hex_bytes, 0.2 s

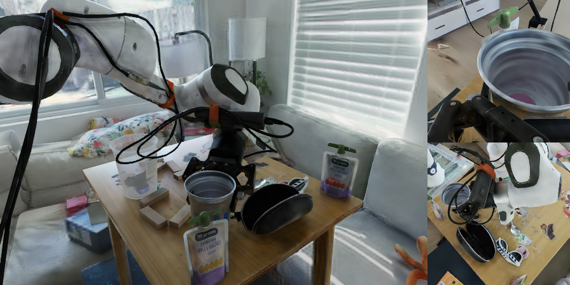R -16 317 454, -29 43 -86, -95 1 32, 83. Camera 398, -1 38 92, 100 3 0

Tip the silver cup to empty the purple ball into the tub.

8008017F98008008000E2
